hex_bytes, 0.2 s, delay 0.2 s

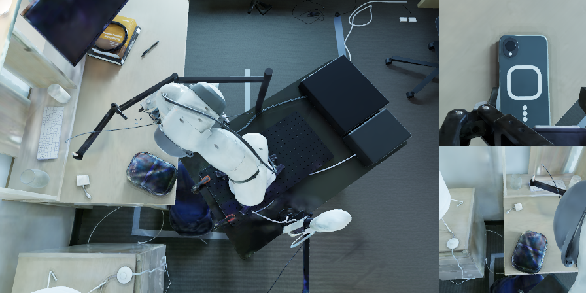R -269 1224 531, -28 90 33, 73 -2 68, 87. Camera 1291, 0 96 28, 100 0 0

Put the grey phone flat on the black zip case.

80081481380F7FD80C010
